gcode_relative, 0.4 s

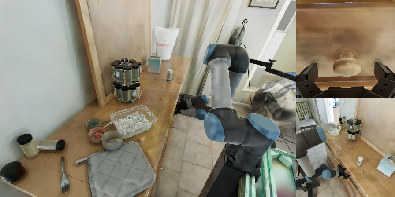R 471 -357 90, 80 12 -59, 15 -99 0, 85. Camera 231 607 806, 36 -76 -54, -89 -46 6

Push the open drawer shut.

G91 G1 X4.2 Y1.2 Z0.0 A0.0 B0.0 C0.0 S85.0
